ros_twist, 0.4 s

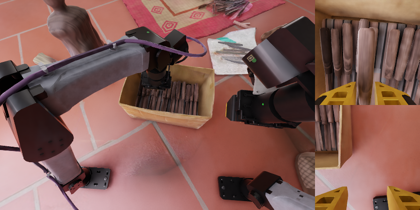R 194 -199 241, 29 -4 -96, -11 -99 1, 38. L 345 42 129, 28 7 -96, -3 -100 -8, 16. Camera 57 1 559, 42 6 -90, 6 -100 -4

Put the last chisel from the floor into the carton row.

right_twist: {linear: {x: 0.000, y: 0.000, z: 0.000}, angular: {x: 0.00, y: 0.00, z: 0.00}}
right_gripper: {position: 0.039}
left_twist: {linear: {x: -0.002, y: 0.000, z: -0.047}, angular: {x: -0.01, y: 0.01, z: -0.02}}
left_gripper: {position: 0.000}
